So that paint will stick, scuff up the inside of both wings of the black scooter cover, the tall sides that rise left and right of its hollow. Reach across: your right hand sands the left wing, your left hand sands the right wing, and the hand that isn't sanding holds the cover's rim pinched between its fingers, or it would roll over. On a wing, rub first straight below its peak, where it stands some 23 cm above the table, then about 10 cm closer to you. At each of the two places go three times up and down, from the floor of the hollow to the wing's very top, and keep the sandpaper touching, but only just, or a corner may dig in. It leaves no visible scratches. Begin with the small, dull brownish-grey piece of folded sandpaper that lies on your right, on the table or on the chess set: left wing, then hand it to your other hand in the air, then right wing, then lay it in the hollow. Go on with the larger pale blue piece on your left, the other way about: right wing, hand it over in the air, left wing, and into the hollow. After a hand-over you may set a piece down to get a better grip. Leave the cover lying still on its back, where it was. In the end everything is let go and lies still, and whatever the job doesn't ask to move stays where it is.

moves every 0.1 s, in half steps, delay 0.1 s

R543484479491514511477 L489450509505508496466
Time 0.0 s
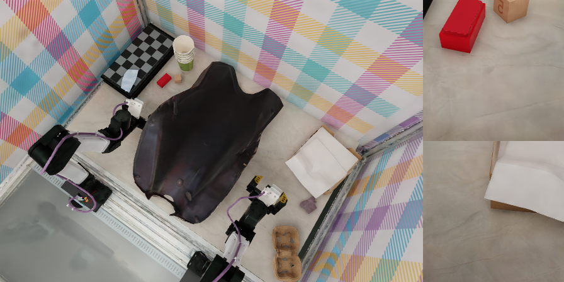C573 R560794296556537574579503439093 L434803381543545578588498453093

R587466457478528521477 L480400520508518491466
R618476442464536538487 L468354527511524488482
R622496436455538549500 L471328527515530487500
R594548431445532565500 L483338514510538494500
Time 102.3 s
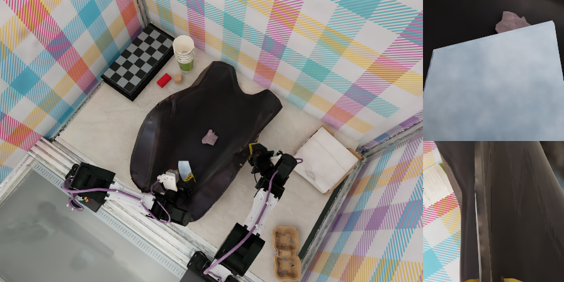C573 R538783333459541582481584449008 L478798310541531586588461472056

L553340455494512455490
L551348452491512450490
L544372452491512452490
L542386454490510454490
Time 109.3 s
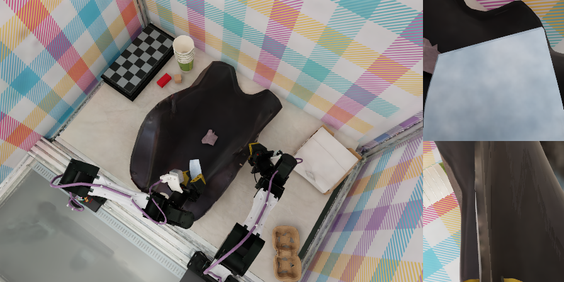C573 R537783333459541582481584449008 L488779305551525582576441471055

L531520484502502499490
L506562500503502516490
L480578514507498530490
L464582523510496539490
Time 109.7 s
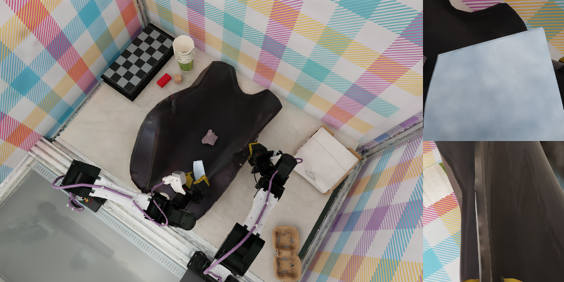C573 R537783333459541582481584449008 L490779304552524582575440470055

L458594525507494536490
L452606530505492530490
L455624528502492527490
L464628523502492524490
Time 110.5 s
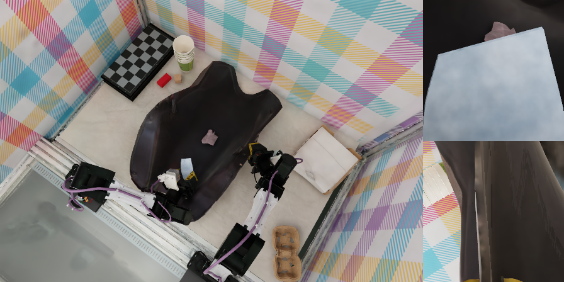C573 R537783333459541582481584449008 L477800312539530587588459475055

L491496511499494511490
L500466503497498503490
L494458500499500508490
L486454502500500513490
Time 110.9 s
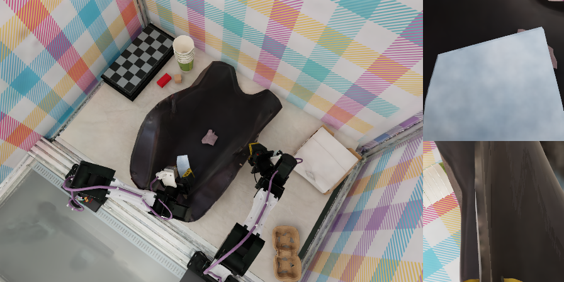C573 R537783333459541582481584449008 L473800315534531589591464478055

L490466501502500512490
L494484500499500508490
L502496499
L506496498
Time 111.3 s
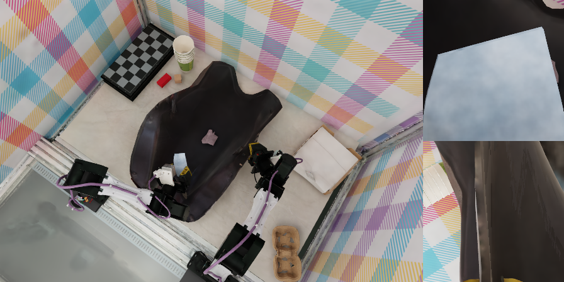C573 R537783333459541582481584449008 L471795316532531589592469477055

L507496496
L509496495
L509496495
L507498496
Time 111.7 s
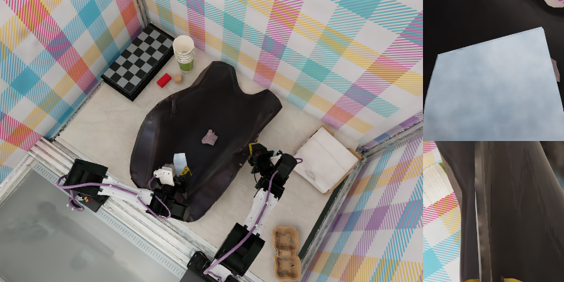C573 R537783333459541582481584449008 L471795315532532589592469478055

hold
L500504500
hold
hold
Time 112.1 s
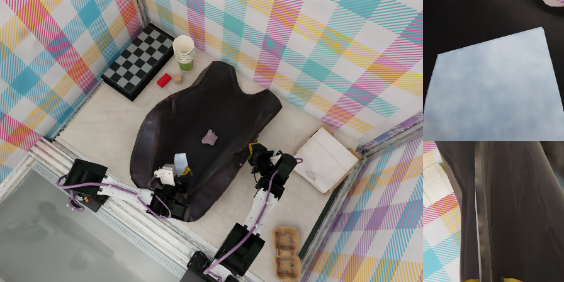C573 R537783333459541582481584449008 L472794315533533589592468478055

R500500500500500500540 L509470508503500503490
R500500500500500500540 L520438517504502505490
R504500502502502496540 L521432522491502492490
R521500503505506488515 L514440520479504481490
R549500495505512485508 L513452512466508469490
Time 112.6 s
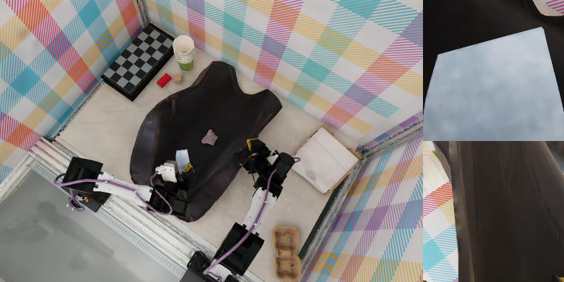C573 R534783332454540579477581446055 L474788318532534588592465480055

R569500489504516486500 L518466506459510461490
R600498478504524486500 L521474503457514458490
R618498468504528486500 L526476499456516454490
R614474455513530460500 L530470498456520451490
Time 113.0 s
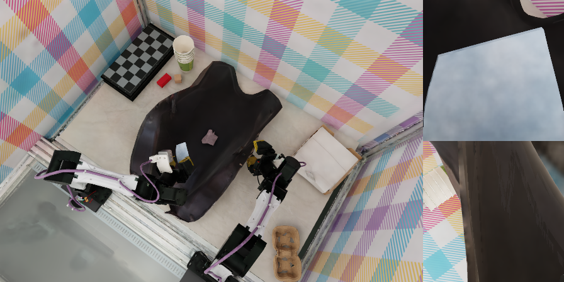C573 R541783330460541582473581447059 L475780321541543580583445487055

R605450445520530433500 L534464497456522448490
R552422440526522413500 L537456497459526446490
R514388446533512396500 L540452495462530443490
R487380454536504391500 L543444492467536439490
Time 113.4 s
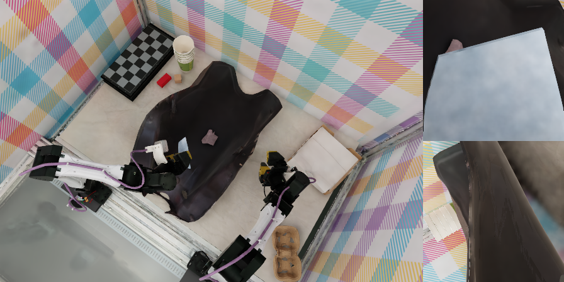C573 R551780319478544587482586452059 L476775323556548567567426497055

R474388460534502392500 L548436491470538437490
R465400462533502393500 L549424490476542434490
R465404462533504396500 L551412489480546430490
R466398460537506395500 L549404487487550429490
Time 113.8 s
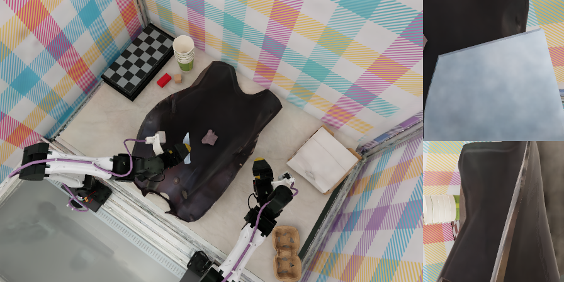C573 R540766310493536593526591467059 L480769326577540550544410505055

R468392459540508395500 L548394485494554429490
R459390464541506397500 L550376484502556425490
R453386469544506400500 L547360484508558423490
R437394493542500401500 L536380477511548438490
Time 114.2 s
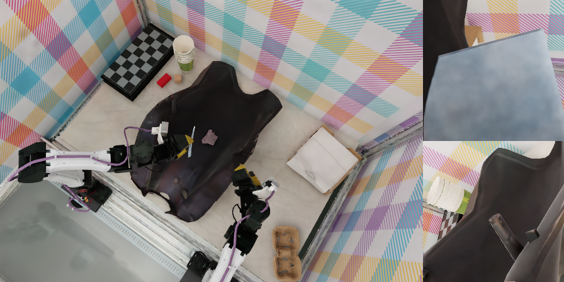C573 R529756304498524597558579481059 L485760329591523536522403507055

R422404514540496405500 L524418469512536456490
R415426548534492411500 L517452465511526472490
R416442568530492414500 L514468473510518481490
R415460536532496417500 L510476478510514484490
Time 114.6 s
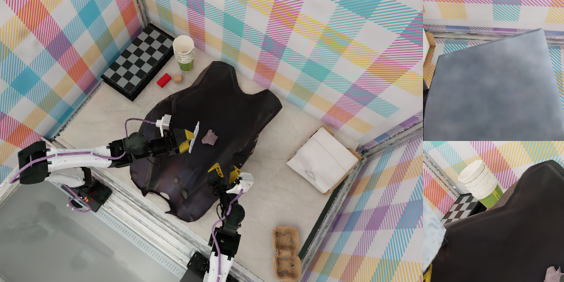C573 R509748307488513598585553503059 L487750329597507525506400504055

R411460497541498418500 L510480481508510485490
R414456460547496423500 L507480486510508487490
R422462445548496427500 L502480493508504488490
R469458466541506449500 L500480494507502489490
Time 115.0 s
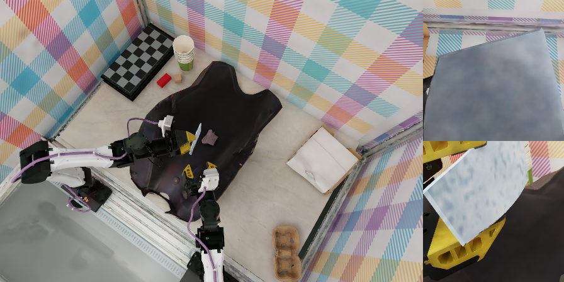C573 R485753305474512596596517524059 L488750327598504520503400502055

R505454488534514466500 L500482497504500492490
R532448504529520481500 L500488500
R531450505527518488500 L500496500
R527452504525516492500
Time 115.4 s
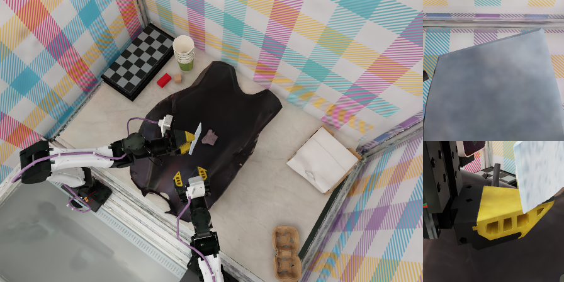C573 R482753303473510596596505526059 L488747327598500520499400500055

R525452502523514493500
R523458502520512496500
R516464500517510499500
R511476501511506501500
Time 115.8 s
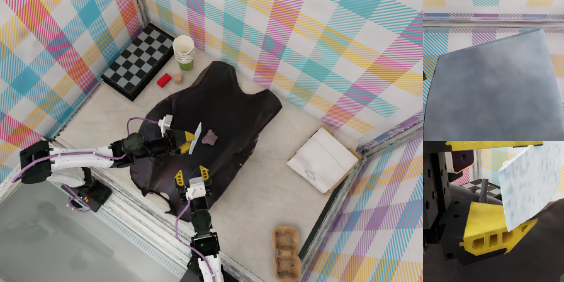C573 R484750304478504597598500522059 L488747327598499520499400500055

R506488500506504500500
hold
hold
hold
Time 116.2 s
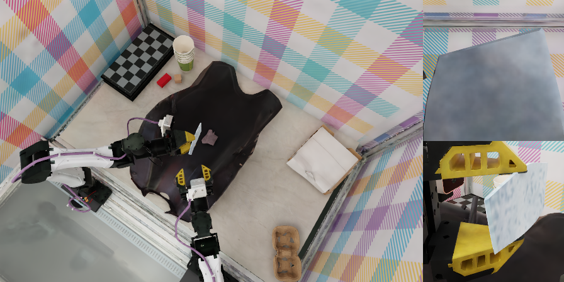C573 R486747304481500598598499519059 L488747326598499520499400500055

R497504500
R497504500
R497504500
R497504500
R497504500
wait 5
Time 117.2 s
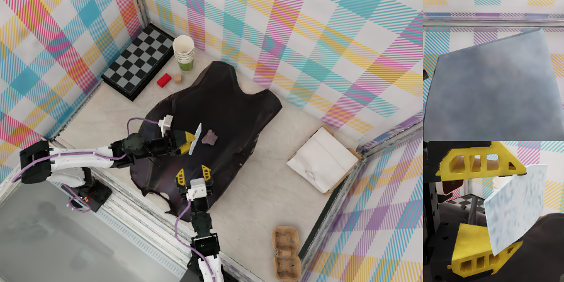C573 R486747304481500598598499519059 L488747326598500520500400500055

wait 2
R500500540497496500491
R499498579496496501491
R498488596500496500494
R492470593507494502500
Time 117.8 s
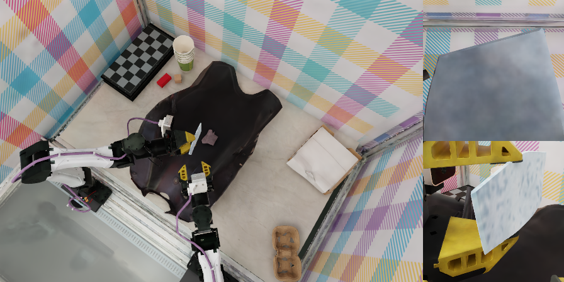C573 R486752310482506598598499519051 L488748326598500520500400500055

R490448569517494504500
R491430560522494505500
R493438551521498503500
R493446545520500504500 L500498494
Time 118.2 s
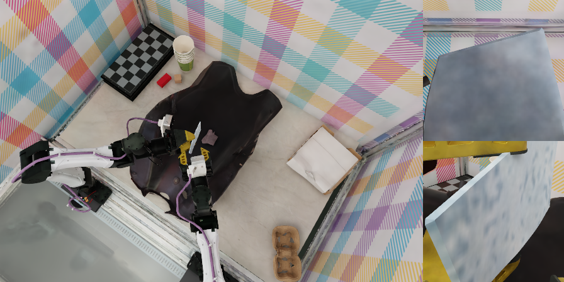C573 R485754322480509598598500520051 L488748329597500524500400500055

R494446534520500504500 L504500483500508500490
R495446525518500503500 L506498474502512499490
R498446520518500503500 L507498468502516499490
R497446518518500503500 L507498468502516499490
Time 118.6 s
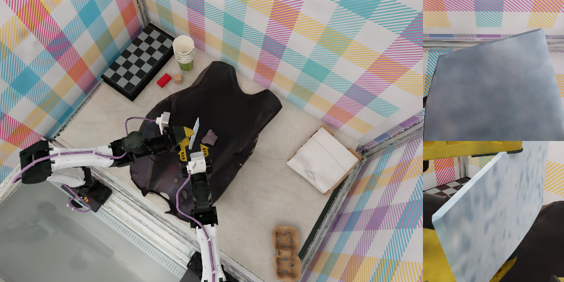C573 R485754324480509598598500520051 L487748331596500527500400500055

R497446518518500503500 L508498467502516499490
R497446518518500503500 L507498468502516499490
R498446520518500503500 L507498468502516499490
R498446520518500503500 L507498468502516499490
R497446518518500503500 L507498468502516499490
R497444518518500503500 L507498468499516498490
R497446518518500503500 L507498468499516498490
R497446518518500503500 L507498468499516498490
R497446518518500503500 L507498468499516498490
R500500500500500500500 L507498468500516497490
L507498468500516497490
L507498468499516498490
L508498469500514497490
L508498472500512497490
R498498504 L506496474500512497490
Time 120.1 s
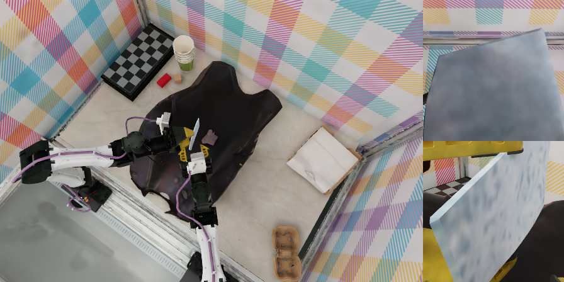C573 R485754323480509598598500520051 L487748331597500526500400500055

R502484490 L506496474500512497490
R505472478 L506496474500512497490
R506468476507500502500 L506496474500512497490
R506466479513500502500 L504498486500506500490
R502476490513500502500 L496498520500492500490
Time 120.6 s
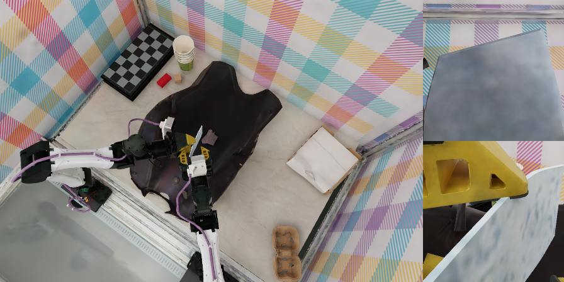C573 R486750320480507598598499520051 L490748320599500512500400500055

R500472497514500504500 L491498545500482500490
R501464502515500503500 L490496547500480500490
R501466502514500504500 L491496539500484500490
R501472502510500502500 L494496526500486500490
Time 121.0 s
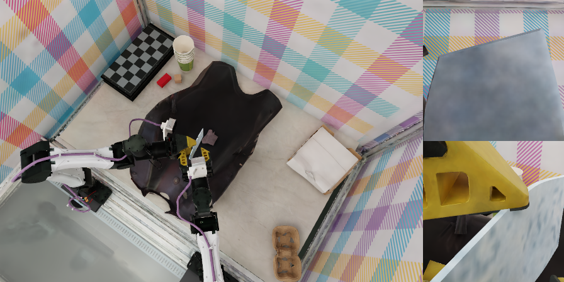C573 R486750320480505598598499520051 L489748323599500514500400500055

R501476502510500502500 L496496517500490500490
R501476502510500502500 L498498510
R501476502510500502500 L498496504
R501480502507500502500
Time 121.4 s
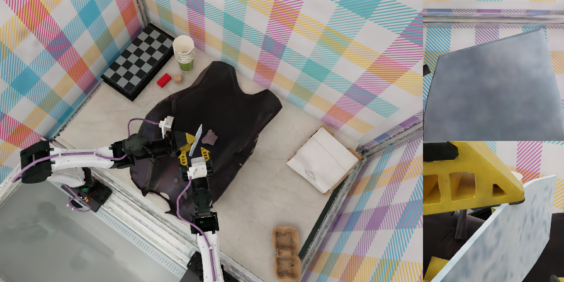C573 R486749320480503598598499520051 L489748326598500519500400500055

R501486502
R501490502
R501492502
R501494502
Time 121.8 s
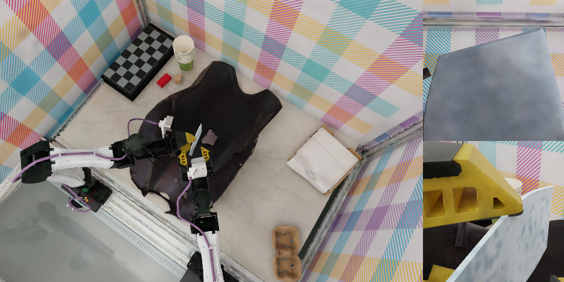C573 R486747320480501598598499520051 L489748326598500519500400500055

R500494500 L500496497
R500496500 L500496497
R500494500 L500494497
R498496501 L500494497
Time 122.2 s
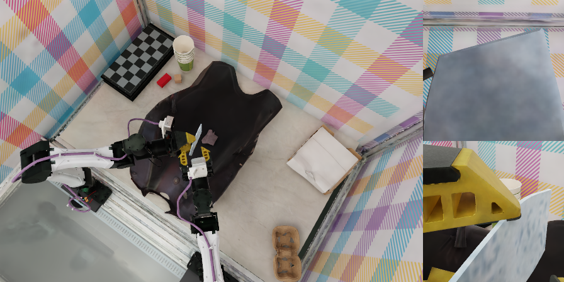C573 R486747320481501598598499519051 L489748326598501519501400501055

R498496501 L500494497
R498496501 L500494497
R498496501 L499494498
L500494500
L500494500
L500494497
L500494497
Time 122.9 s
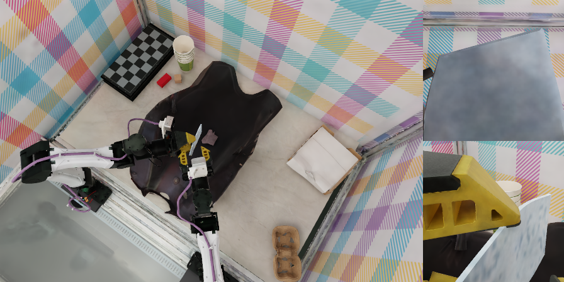C573 R486747320480501598598499520051 L489748326598501519501400501055

L500494497
R498502513 L500494500
R495504525 L500494500
R494508534498498501500 L500496500
R493514535498498504500 L500496500
R494512526
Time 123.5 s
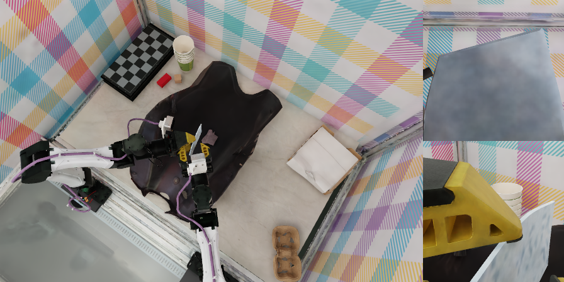C573 R485747323480501598598500520051 L489748326598501519501400501055

R495506522
R498500513
R498500507
R498502504
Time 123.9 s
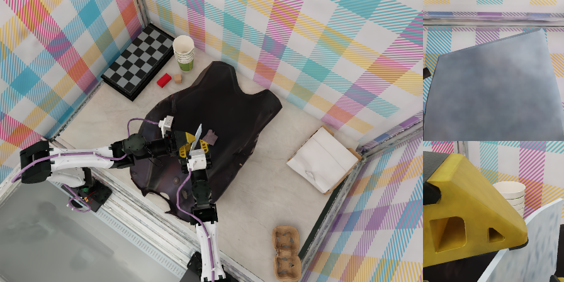C573 R485747326480501598598501520051 L489748326598500519500400501055

R498504504
R498506504
R498506504
R498506504
R500504503
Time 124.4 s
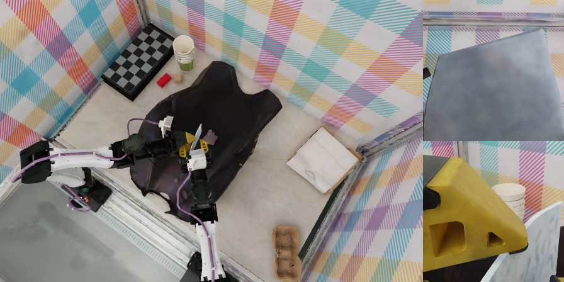C573 R485747326480500598598501520051 L489748326598500519500400501055

hold
hold
hold
R513502502500500500460
R525500505499500498460
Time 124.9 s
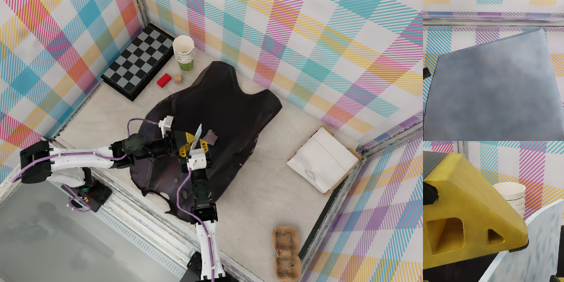C573 R485748327480500598598501520042 L488748326598501520500400501056

R520500504500500500467 L502500496
R503502500500496500487 L502500490
R496502498498496501493 L502500490
R496502498498496501493 L502500490
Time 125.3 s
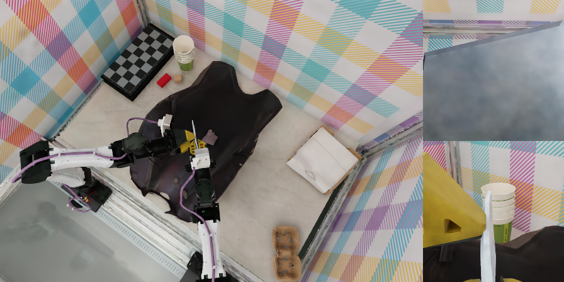C573 R488748327482500598598500518007 L488748328597501522501400501055

R496502498498496501494 L502500490
R496502498 L502500490
R496502498 L502500490
R496502498 L501500492
R496502498 L502500493
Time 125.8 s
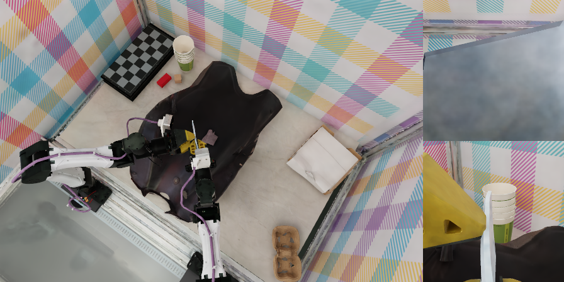C573 R488748327481500598598500519007 L488748328598501522501400501055

R496502498 L502500493
R497502500 L502500493
R497502500 L502500493
R497502500 L502500493
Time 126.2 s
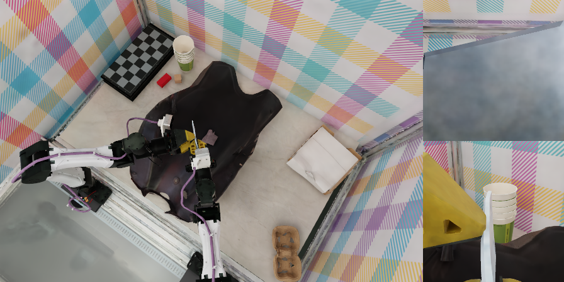C573 R488748327481500598598500519007 L488748328598501522501400501055

L502500493
L502500493
L502500493
L500500494
L500500494
L500500494502504499534
L500500494502504499534
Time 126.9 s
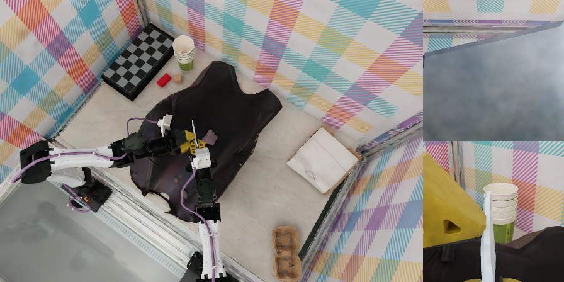C573 R488748327480500598598501520007 L488748328598501522500400501057

L502500496502502499529
R504504502 L495508525498488501500
R506504500500504494494 L446504538500484503500
R507504502500504494494 L398498537498484504500
